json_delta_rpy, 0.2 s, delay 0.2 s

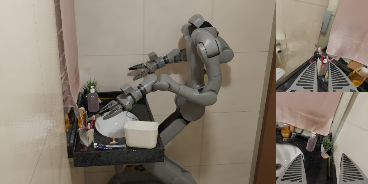R 362 -250 224, 93 3 -36, 14 -95 29, 119. L 563 280 157, 84 36 -40, 48 -84 25, 34. Camera 534 1786 836, -10 -93 -34, -99 10 0

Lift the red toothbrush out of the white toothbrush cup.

{"left": {"position": {"x": 2.2, "y": 0.5, "z": -1.4}, "grip": 0.30}}
